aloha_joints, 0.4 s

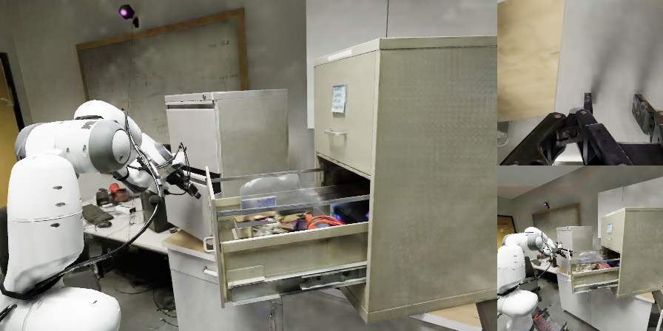R joints 20 11 7 -109 -45 142 74, 664 266 268, 61 -16 -77, 27 96 1, 42. Camera -174 -568 662, 81 54 -24, 54 -84 -6
[0.355, 0.184, 0.121, -1.900, -0.793, 2.475, 1.295, 0.51]

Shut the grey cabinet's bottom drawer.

[0.332, 0.322, 0.100, -1.733, -0.821, 2.511, 1.216, 0.51]
